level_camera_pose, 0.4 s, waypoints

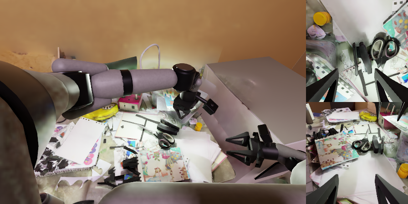R 283 492 280, -93 25 28, 29 1 96, 50. L 133 464 414, 0 100 -1, -59 0 -80, 49. Base. Camera 618, 1 70 72, 100 -1 0
R571623320407525528529501596050 L533616353500600499441500420049 B500500500

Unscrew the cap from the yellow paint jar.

R571623320407526527529500596050 L533616353500600499441499419050 B513484480
